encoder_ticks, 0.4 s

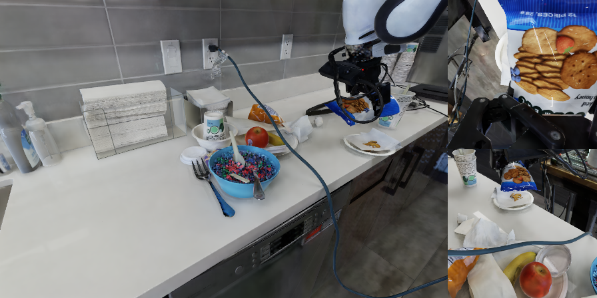R joints 10 15 -9 -128 -25 132 131, 501 -53 133, -14 -35 -93, 93 -36 0, 81. Camera 194 667 367, 73 -46 -50, -54 -84 0
2165,2216,1949,586,1765,3547,3539,81

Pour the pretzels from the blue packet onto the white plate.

2183,2204,1989,547,1775,3616,3498,62
